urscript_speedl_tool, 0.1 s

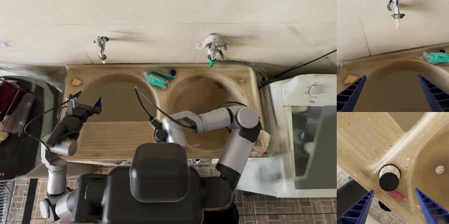R 5 1018 180, -13 98 12, 68 0 73, 82. L -369 940 379, 24 28 93, 97 -2 -25, 103. Camera 1128, 1 95 30, 100 -1 0

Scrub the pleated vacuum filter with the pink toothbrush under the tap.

speedl(in_tool([0.006, -0.023, 0.002, 0.00, -0.05, -0.09]), a=5) # right
rq_move(54) # right
speedl(in_tool([0.000, 0.000, 0.000, 0.00, 0.00, 0.00]), a=5) # left
rq_move(0) # left
